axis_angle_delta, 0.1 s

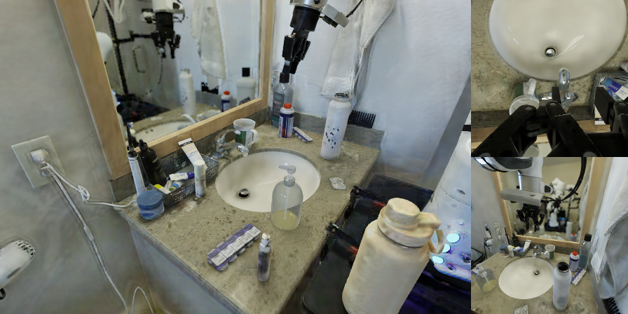R 485 -139 348, 14 15 -98, -4 99 15, 41. Camera 127 584 497, 54 -68 -50, -79 -62 -1

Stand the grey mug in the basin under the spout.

position: 3.9 -1.8 -2.8; rotation: -0.29 -0.07 -0.96 3.6; gripper: 4.2
